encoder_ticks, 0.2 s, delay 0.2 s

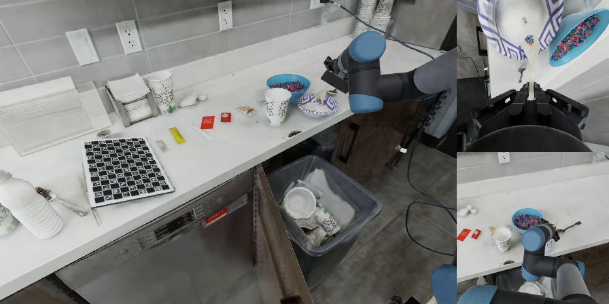R joints -207 -64 108 -187 -102 -141, 680 -251 127, 61 -53 -59, 79 46 40, 11. Camera 158 505 507, 66 -37 -65, -53 -85 -6
-306,1318,3282,-85,891,438,11

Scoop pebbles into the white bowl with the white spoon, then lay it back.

-289,1378,3344,-386,913,269,0
